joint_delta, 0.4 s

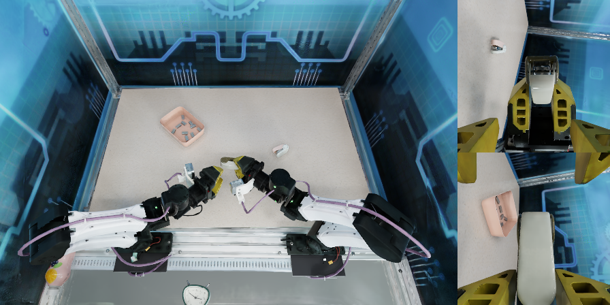R joints 52 69 17 46 3 -82, 231 -23 184, 65 75 -10, 17 -1 99, 27. L joints -67 53 16 27 -21 -98, 179 32 188, 69 -71 -17, 17 -7 98, 54. Camera -169 -1 944, 50 1 -86, 1 -100 0

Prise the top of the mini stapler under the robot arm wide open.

R501497504499505496473 L494502496536489498501
